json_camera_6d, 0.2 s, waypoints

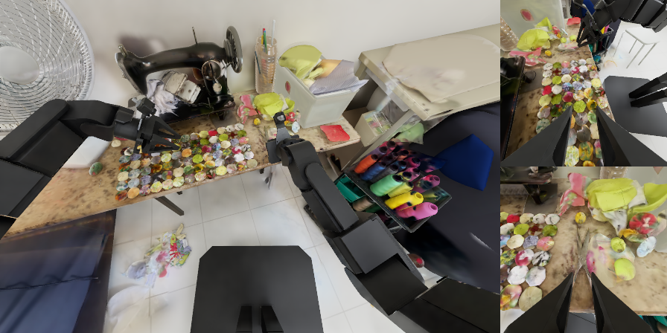R 80 -73 578, -24 -26 94, 95 -28 16, 28. L -213 -71 481, 79 23 56, 11 86 -50, 36. Base. Camera 500, 0 -50 -87
{"right": {"position": [0.080, -0.073, 0.578], "rotation": [-0.220, -0.924, -0.312, 0.946, -0.280, 0.164], "gripper": 0.028}, "left": {"position": [-0.213, -0.071, 0.481], "rotation": [0.598, -0.455, -0.659, 0.108, 0.861, -0.497], "gripper": 0.036}, "base": [0.000, 0.000, 0.000]}

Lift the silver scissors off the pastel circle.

{"right": {"position": [0.078, -0.079, 0.587], "rotation": [-0.221, -0.924, -0.312, 0.946, -0.280, 0.161], "gripper": 0.028}, "left": {"position": [-0.213, -0.071, 0.481], "rotation": [0.598, -0.455, -0.660, 0.107, 0.861, -0.496], "gripper": 0.036}, "base": [0.000, 0.000, 0.000]}
